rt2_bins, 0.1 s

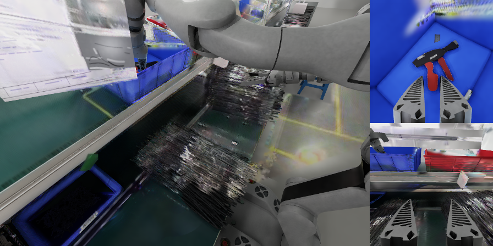R 357 -262 383, 94 -1 -35, 0 -100 1, 119. L 791 109 463, 43 -24 -87, -77 -61 -21, 53. Base. Camera 150 665 818, 42 -64 -64, -84 -55 0

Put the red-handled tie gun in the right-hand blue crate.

0 128 128 128 128 128 128 3 128 126 130 128 127 126 139 128 128 128
